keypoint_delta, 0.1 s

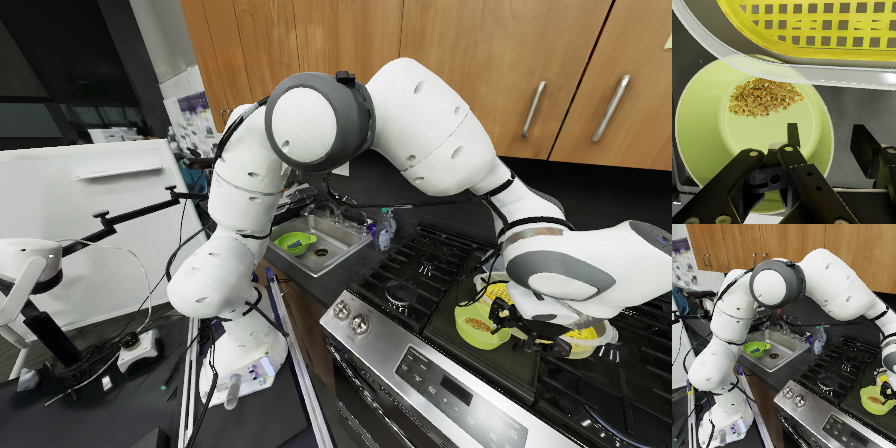R 381 491 315, -5 96 28, 64 25 -72, 44. Camera 753, -2 47 88, 100 4 0

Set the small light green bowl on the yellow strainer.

R500500500526510471474490529
